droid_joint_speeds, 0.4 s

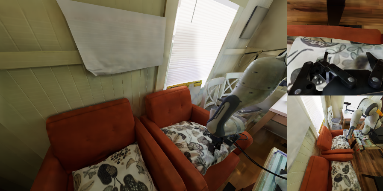R joints 16 36 -8 -148 32 161 -23, 282 12 -137, -36 6 -93, 3 100 5, 87. Camera 256 663 548, 73 -45 -52, -50 -86 3

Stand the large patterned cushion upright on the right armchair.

[-0.02, -0.01, 0.02, -0.03, 0.02, 0.04, -0.02, 0.00]
